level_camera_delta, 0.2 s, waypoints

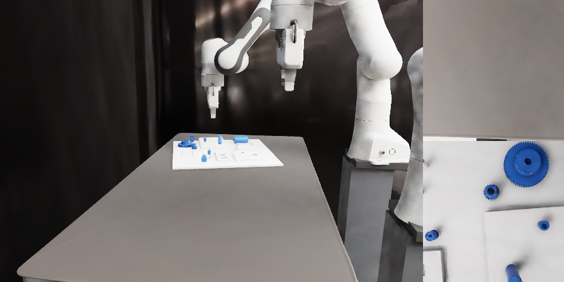R 5 226 1389, 0 100 0, -3 0 100, 49. L 166 59 781, -1 100 2, 12 -2 99, 78. Camera 374, 0 23 97, 100 0 0

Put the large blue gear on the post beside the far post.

R476520511500498499499
